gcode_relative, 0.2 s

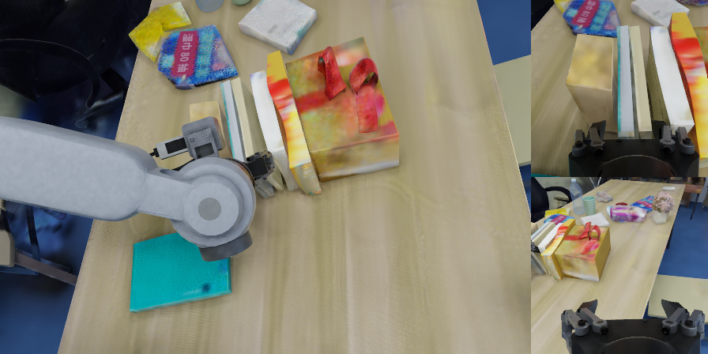R 298 -451 260, 75 30 -58, 37 -93 -1, 90. L 489 8 103, 61 15 -78, 25 -97 0, 63. Camera 133 -212 710, 46 26 -85, 6 -96 -26

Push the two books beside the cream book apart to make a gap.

T2 G91 G1 X0.1 Y0.3 Z-0.1 A0.0 B0.0 C0.0 S57.9
